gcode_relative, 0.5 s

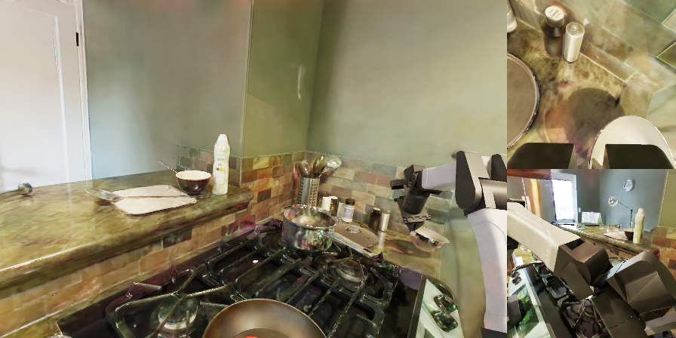R 212 -513 88, 14 -67 -73, -86 -44 24, 2. Camera 150 488 432, 61 -77 -20, -77 -64 8

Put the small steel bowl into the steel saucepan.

G91 G1 X0.5 Y-1.2 Z3.5 A0.1 B0.0 C0.2 S0.0
